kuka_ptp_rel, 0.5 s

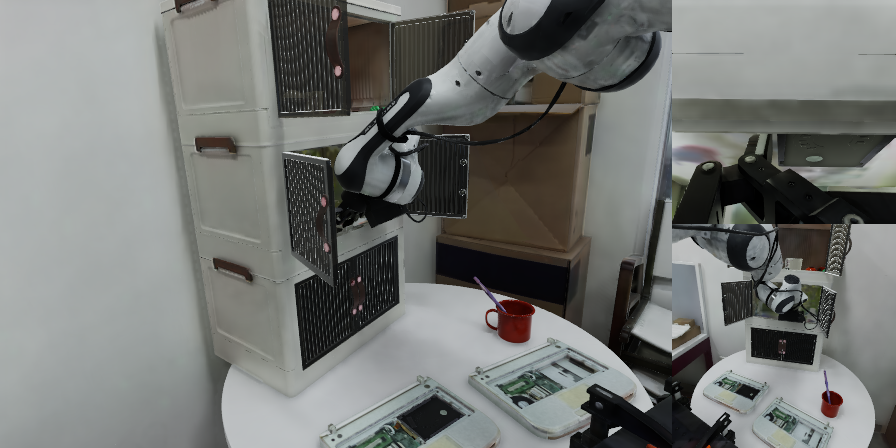R joints -15 67 19 -71 7 172 -37, 877 -13 286, 62 18 -77, -28 96 0, 87. Camera 18 501 580, 82 -50 -26, -53 -84 -6

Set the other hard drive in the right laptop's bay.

PTP_REL {A1 0.47, A2 0.30, A3 -0.49, A4 0.70, A5 0.68, A6 -0.10, A7 0.11}
